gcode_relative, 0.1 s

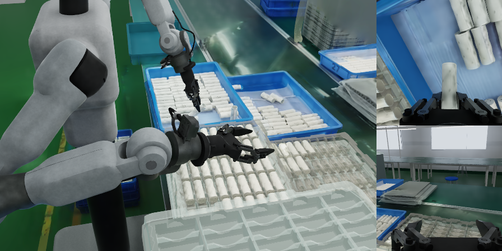R 418 -334 380, 94 25 -23, 26 -97 0, 89. L 392 191 160, 29 -21 -93, 39 92 -8, 25. Camera 85 -1005 926, 18 80 -57, 98 -21 0

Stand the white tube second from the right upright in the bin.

T2 G91 G1 X9.9 Y-2.1 Z2.1 A-1.6 B-3.7 C-0.9 S14.9
